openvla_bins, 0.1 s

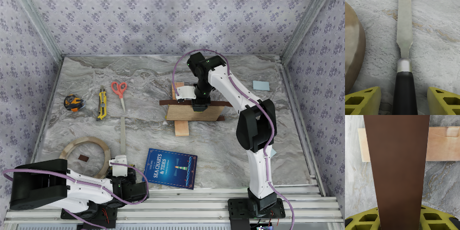R 98 -38 992, -13 49 86, -5 -87 49, 22. L -196 212 982, -10 -38 92, 99 -11 6, 44. Camera 971, 0 -49 -87

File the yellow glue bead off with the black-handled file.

128 128 128 128 128 128 0 128 128 128 128 128 128 122
